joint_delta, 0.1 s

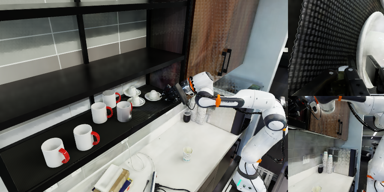R joints -2 -20 25 -109 11 147 93, 575 300 677, 75 34 -57, 57 12 81, 21. Camera -101 1219 1307, 59 -65 -48, -73 -68 0

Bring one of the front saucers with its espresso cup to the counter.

R502523503519496505487499
